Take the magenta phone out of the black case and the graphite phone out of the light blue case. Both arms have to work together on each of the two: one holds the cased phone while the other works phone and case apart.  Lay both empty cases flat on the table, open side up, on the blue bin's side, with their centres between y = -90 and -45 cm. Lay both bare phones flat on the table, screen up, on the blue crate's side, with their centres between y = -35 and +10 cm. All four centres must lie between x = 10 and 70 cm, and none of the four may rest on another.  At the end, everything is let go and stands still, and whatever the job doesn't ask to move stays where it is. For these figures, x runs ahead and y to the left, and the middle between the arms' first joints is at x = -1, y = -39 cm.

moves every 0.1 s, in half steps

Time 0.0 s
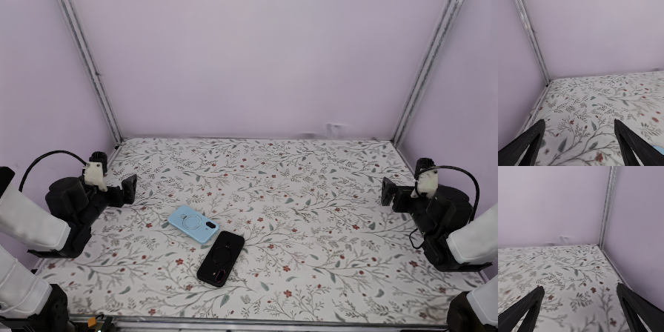C540 R606628388510510599600498490095 L406628396510513599599505489095

R470504497494492499500
R438508494488484501500
R433506491488482501500
R419500490488482501500
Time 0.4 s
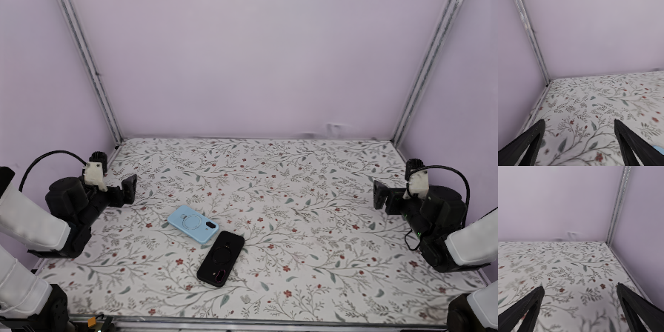C540 R599630387503515599600497497095 L406628396510513599599505489095

R423506490486484501500
R412510491484484502500
R438502498490490503500
R439494502492492503500
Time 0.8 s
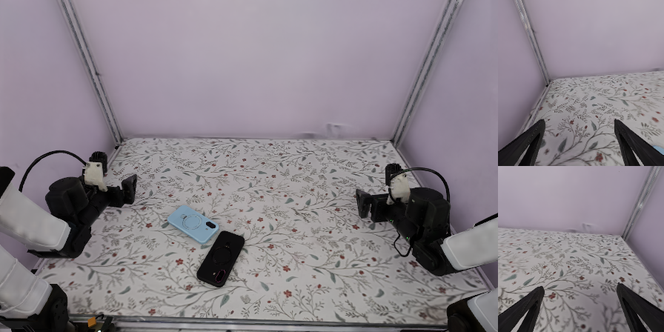C540 R585634383492525596599496510095 L406628396510513599599505489095

R435486505494494503500
R413482505494488503500
R433478507498492504500
R437480506496494504500
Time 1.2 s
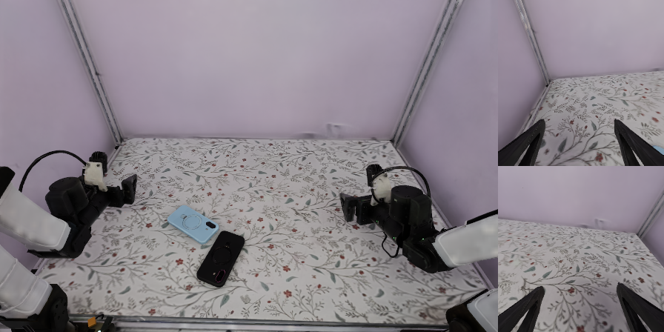C540 R574635382484530594598496518095 L406628396510513599599505489095

R435486503494494503500
R413486503492488503500
R431482505496492504500
R433490505492492503500
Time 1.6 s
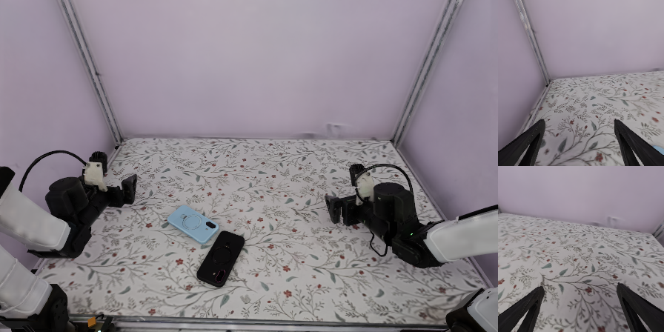C540 R563635381477535591597497526095 L406628396510513599599505489095

R429496503490492501500
R411496501488488501500
R427492503492492501500
R429494503492492501500
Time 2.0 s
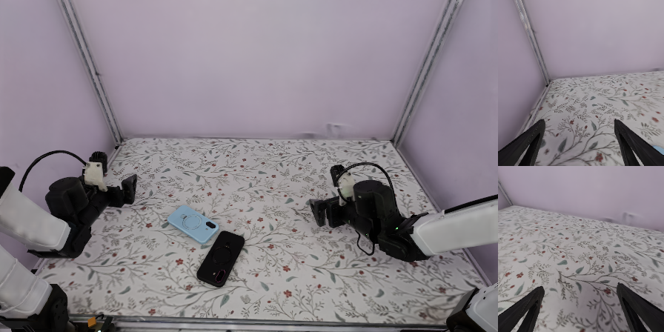C540 R551637380471541586594497533095 L406628396510513599599505489095

R428496501490492501500
R409496501488488499500
R428490501492490501500
R428492501492490501500
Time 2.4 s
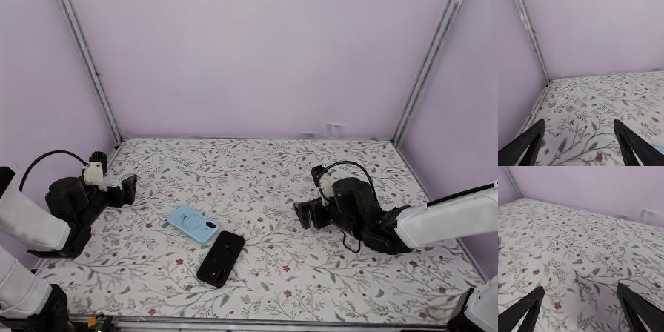C540 R541638379465546582591497540095 L406628396510513599599505489095

R426496498490490499500
R404498496488486499500
R420490498492488501500
R422492496492488501500
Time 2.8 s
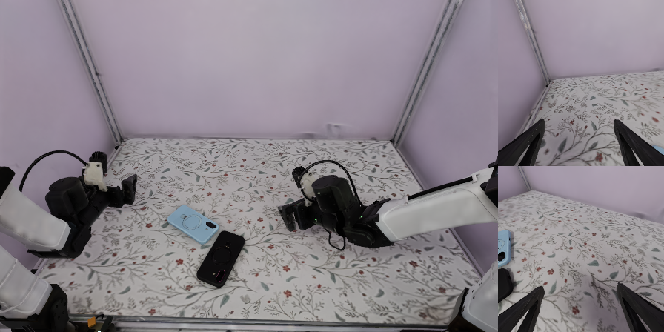C540 R530640378461551577588497547095 L406628396510513599599505489095

R420496494490488499500
R400498494488484499500
R416494493490486499500
R418496492490486499500
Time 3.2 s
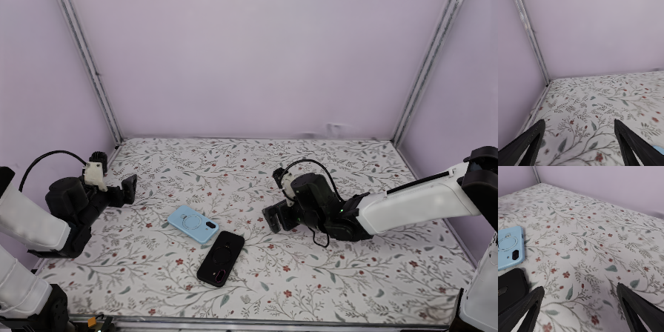C540 R518641377458556571585497553095 L406628396510513599599505489095

R419498490488484497500
R401500488486482497500
R417496487490484499500
R419498486488484497500
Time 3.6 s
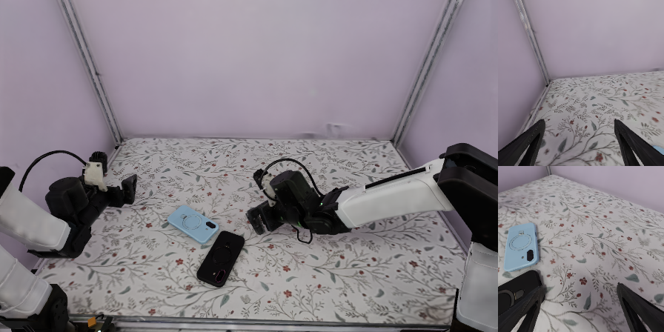C540 R507643376454561565580497560095 L406628396510513599599505489095

R419500486488484497500
R401500488486482495500
R419496486490484497500
R421500482488484495500
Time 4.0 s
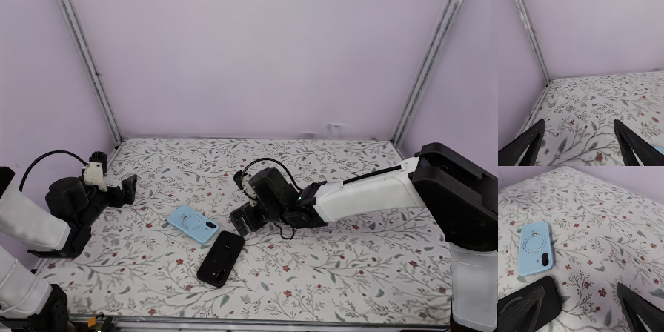C540 R495644375451566558575498566095 L406628396510513599599505489095

R421502482489484493500
R403502486489480493500
R419500484490482495500
R424506478491482491500
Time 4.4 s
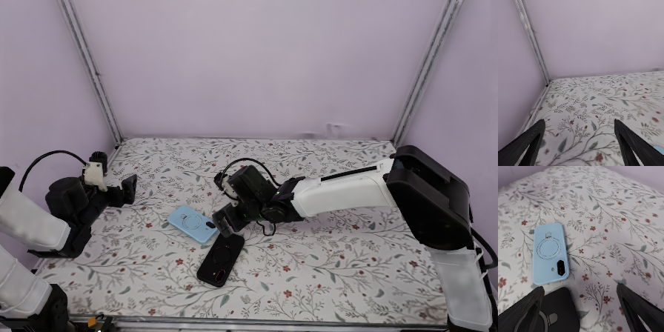C540 R484646374449569552571500570095 L406628396510513599599505489095

R428506478491482489500
R417502483491480491500
R424502480493480491500
R440506478493482489500
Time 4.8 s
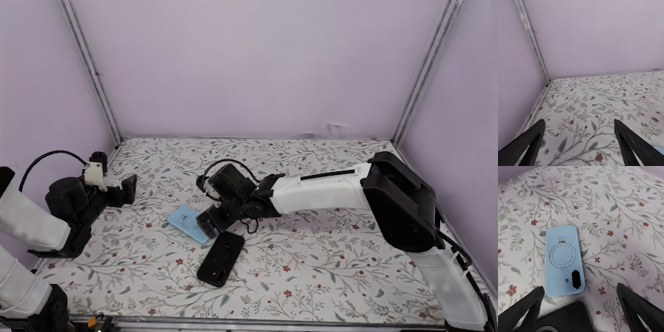C540 R473648373449574544566500575095 L406628396510513599599505489095

R454506479493484489500
R460504482495484491500
R466502482495486493500
R469498485496486496500
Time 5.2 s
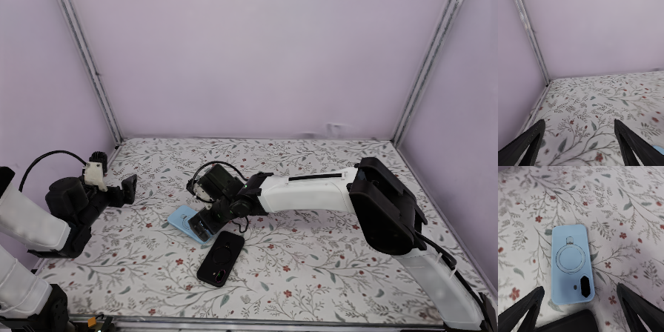C540 R469650372450577540562500578095 L406628396510513599599505489095

R469496485496488496500
R469494485498488496500
R467492485498488498500
R469494485498488498500
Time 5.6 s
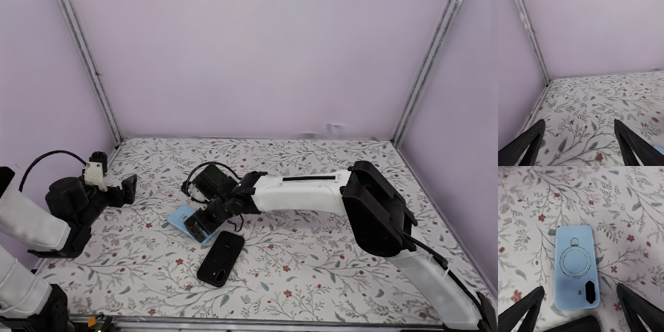C540 R466651372450579537560500580095 L406628396510513599599505489095

R475492485498490498500
R481490488500492500500
R487488489
R487486489
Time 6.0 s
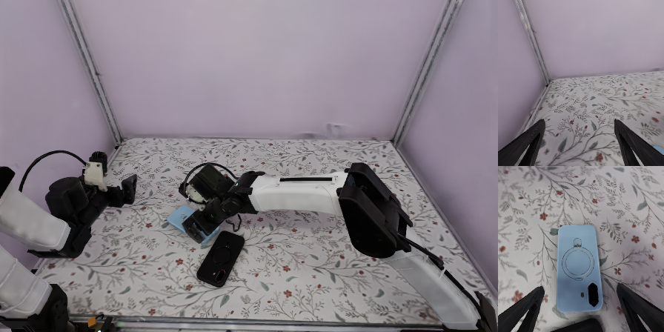C540 R465652371451580535558500581095 L406628396510513599599505489095

R485486488
R487486491
R487486491
R488486495
R492488499
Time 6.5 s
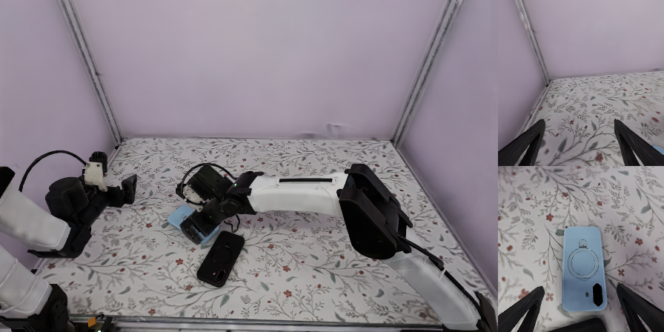C540 R463651370449579535556500583095 L406628396510513599599505489095

R498494502
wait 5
R502502502
hold
hold
R497504506
R493506509
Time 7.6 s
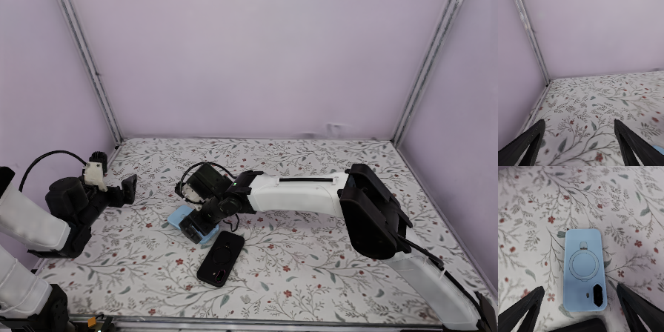C540 R463650370449579535556500583095 L406628396510513599599505489095

R489508513502500502500
R484508514
R484508514
R480502516504500504500
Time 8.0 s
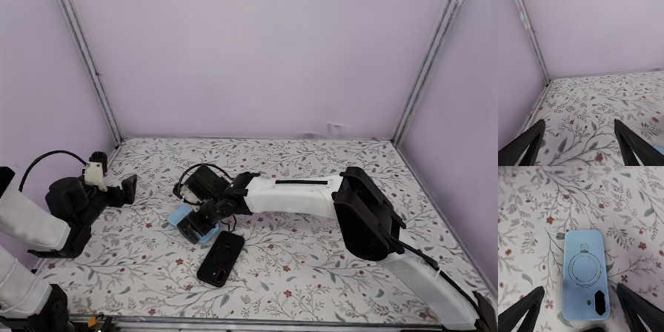C540 R461652371449579535556500583095 L406628396510513599599505489095

R482502516504500504500
R484502514
R484502516504500504500
R484502516503498506500
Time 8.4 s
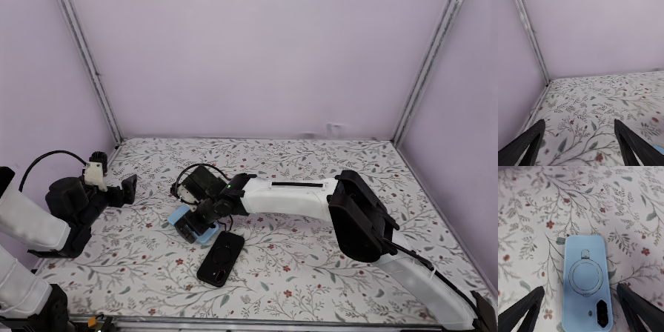C540 R459653372448578535556500583095 L406628396510513599599505489095

R484502514
R482500518503498506500
R478498522503500508500
R480500522503500506500
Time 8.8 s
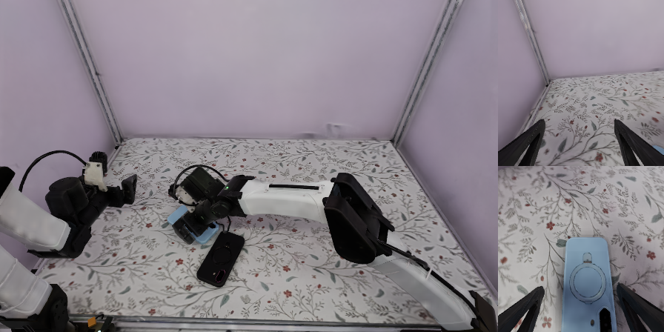C540 R457655373447577535555500584095 L406628396510513599599505489095

R481500524503500506500
R483500524503500506500
R488502523504500504500
R490502523
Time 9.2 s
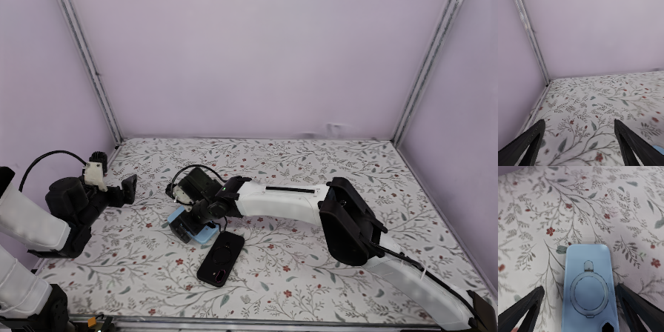C540 R454655374445576535554500584095 L406628396510513599599505489095

R494498519
R498498516
R503498512
R503496512
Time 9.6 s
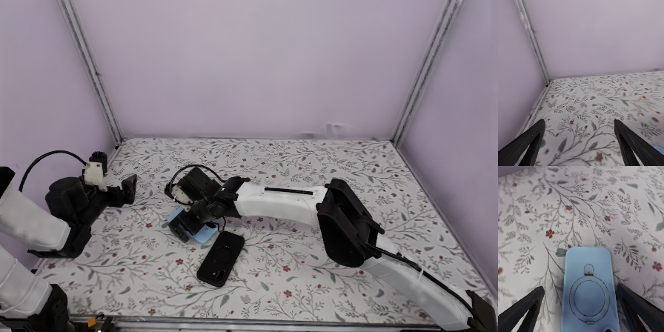C540 R453656375444575536554500584095 L406628396510513599599505489095

R503496514
R503496514
R503502512
R501510508
R500516502
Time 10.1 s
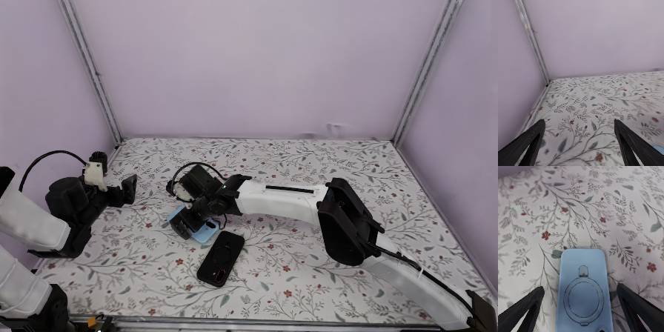C540 R454655377445575536555500584095 L406628396510513599599505489095

R496522498
R496524498498500500500
R496522498
R496524498
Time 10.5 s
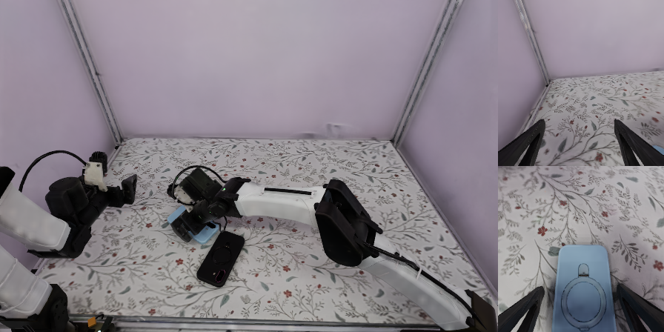C540 R454659377446576536555500584095 L406628396510513599599505489095

R494518499500500500500
R494514499
R492516499
R494516499500500500500
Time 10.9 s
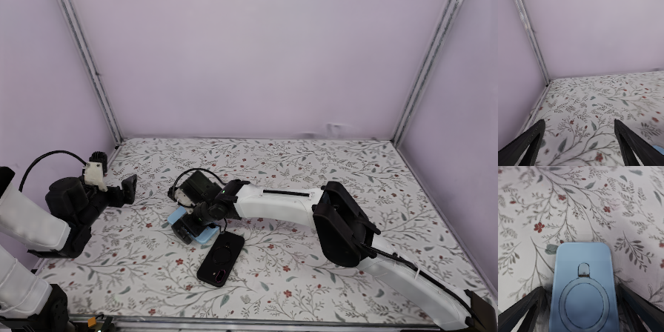C540 R454661377446577535555500584095 L406628396510513599599505489095

R494518499
R494524499
R500500500
R500500500
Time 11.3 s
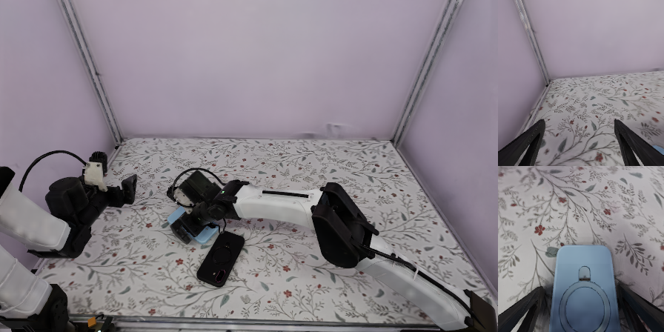C540 R453661377445576536555500584095 L406628396510513599599505489095

hold
hold
R502504498
R502504498
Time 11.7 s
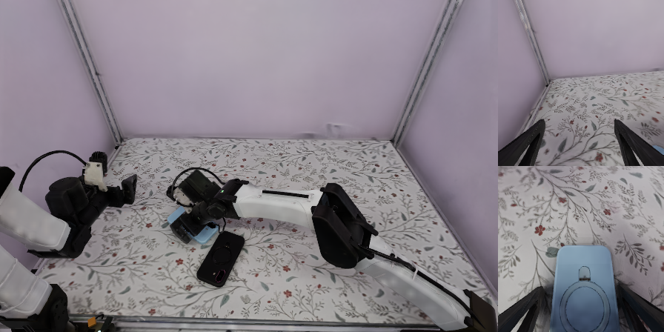C540 R453660377446576535555500584095 L406628396510513599599505489095

hold
hold
hold
hold
R500500500502500502460
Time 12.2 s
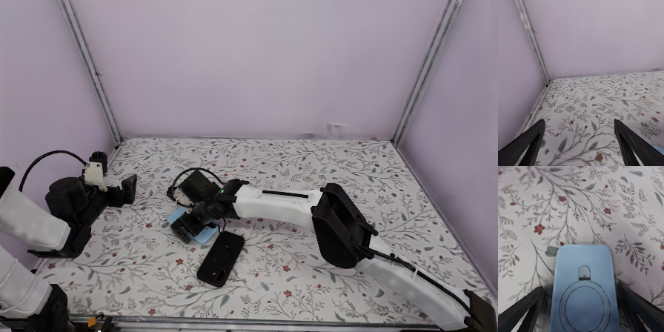C540 R453661377446577535555500584088 L406628396510513599599505489095

R500500500502500502460
R500502500500500502460
R498502498500500502460
R498502498500500502460
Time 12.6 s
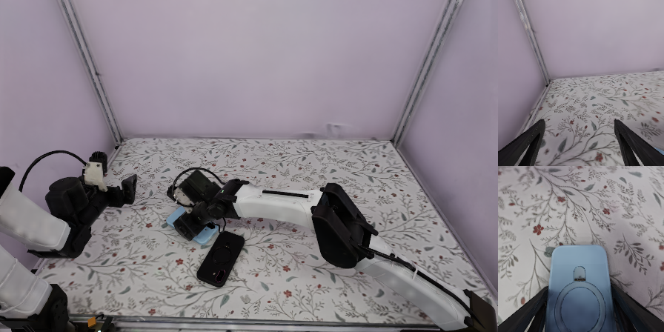C540 R453661378446576536555500584075 L406628396510513599599505489095

R498502498500500502460
R498482498
R500462498
R521442492500496502490
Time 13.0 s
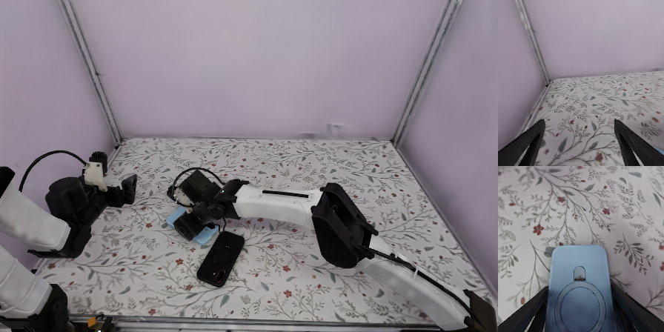C540 R453661378446576536555500584075 L406628396510513599599505489095

R542422486500490500490
R556410482500488500490
R568404483502486502490
R570400487503484508490
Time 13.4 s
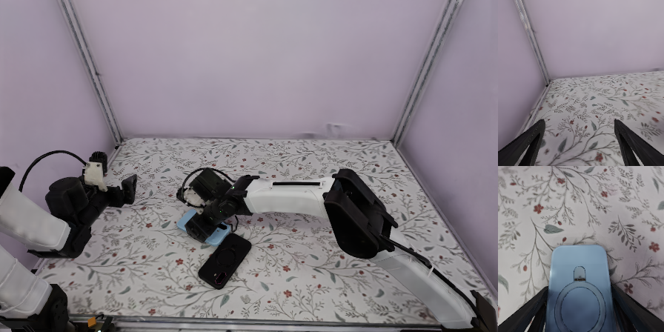C540 R464659374450581530551500586075 L406628396510513599599505489095

R572398485507482515490
R545398493508482517490
R537398496512482521490
R533402495514480524490
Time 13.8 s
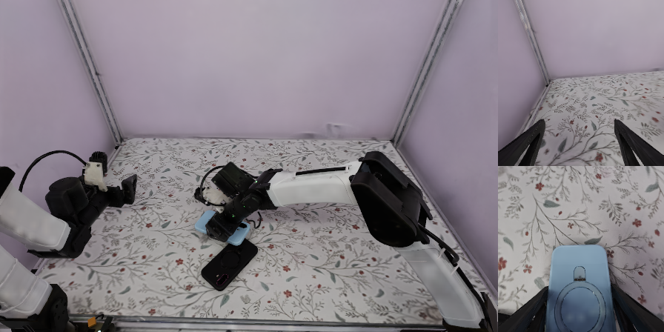C540 R477656371449582525546501589075 L406628396510513599599505489095

R552414485512478521490
R541416490510482521490
R539414496512482523490
R539418494512480523490
